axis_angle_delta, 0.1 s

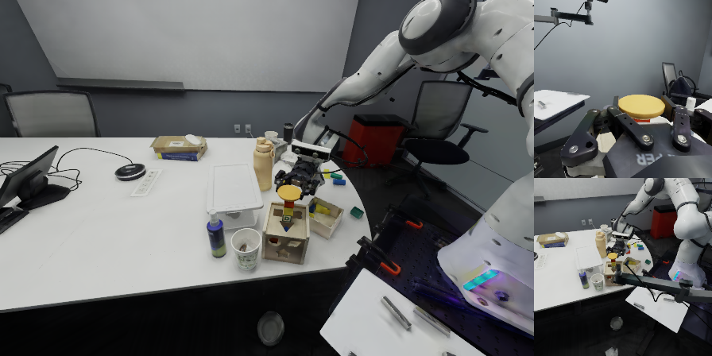R 435 148 237, -35 93 7, 94 35 0, 72. Camera 162 524 598, 58 -59 -56, -69 -72 4

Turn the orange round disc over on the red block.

position: 0.0 0.0 1.7; rotation: 0.49 -0.87 -0.07 2.0; gripper: 3.1
